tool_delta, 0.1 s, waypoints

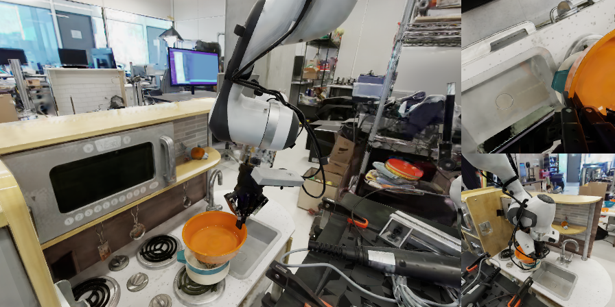R 41 392 489, -18 96 -20, -84 -26 -47, 3. Camera 604, 1 37 93, 100 -4 0

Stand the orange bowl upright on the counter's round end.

R463429480497499501497
